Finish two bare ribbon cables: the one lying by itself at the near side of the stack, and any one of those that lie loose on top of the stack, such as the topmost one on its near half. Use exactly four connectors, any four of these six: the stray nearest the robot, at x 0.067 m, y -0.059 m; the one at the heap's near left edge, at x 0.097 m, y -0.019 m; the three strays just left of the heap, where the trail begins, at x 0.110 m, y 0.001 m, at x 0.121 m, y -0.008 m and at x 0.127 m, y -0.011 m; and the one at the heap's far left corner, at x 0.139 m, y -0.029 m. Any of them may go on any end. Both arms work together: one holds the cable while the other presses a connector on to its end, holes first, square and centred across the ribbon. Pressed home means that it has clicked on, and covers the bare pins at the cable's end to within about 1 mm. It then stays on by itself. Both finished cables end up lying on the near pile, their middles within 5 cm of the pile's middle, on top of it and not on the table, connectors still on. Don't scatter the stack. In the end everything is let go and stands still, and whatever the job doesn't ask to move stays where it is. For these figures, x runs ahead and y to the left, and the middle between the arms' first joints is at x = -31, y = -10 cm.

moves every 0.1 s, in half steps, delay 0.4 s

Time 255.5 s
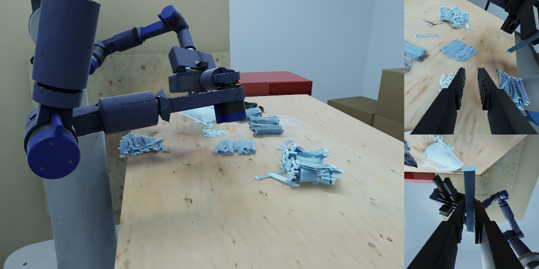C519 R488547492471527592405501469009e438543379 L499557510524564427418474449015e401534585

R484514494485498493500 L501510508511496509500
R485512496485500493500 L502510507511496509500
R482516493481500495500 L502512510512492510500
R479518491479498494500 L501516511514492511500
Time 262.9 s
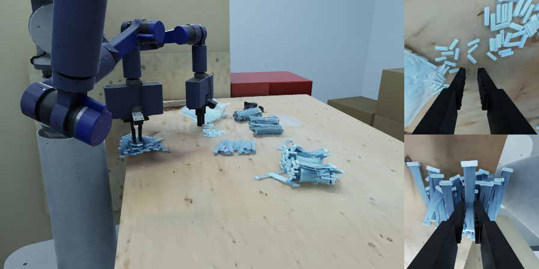C519 R453584477500600500406500466009e433537397 L498588526501600500467500406014e423528571

hold
L500502500
L499506502
L499504502
L500504500
L500506500
L500508500
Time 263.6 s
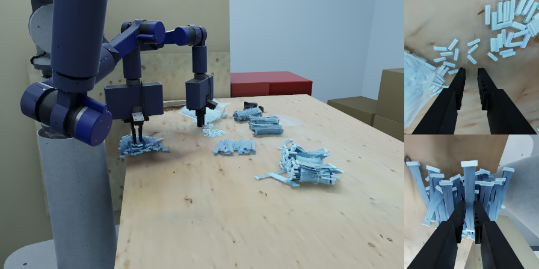C519 R453584477500600500406500466009e433537397 L497589526501600500467500406014e423528571

L500508500
L500506500
L500500500
hold
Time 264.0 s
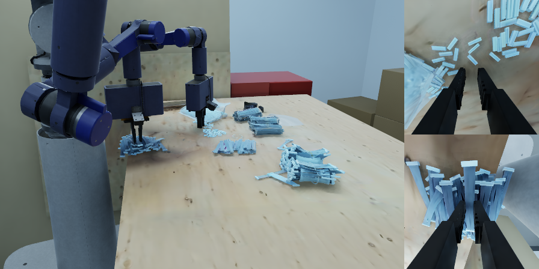C519 R453584477500600500406500466009e433537397 L497590526501600500467500406014e423528571

hold
L500498500
L499496502
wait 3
R500498500 L509500495
R500496500 L520496488
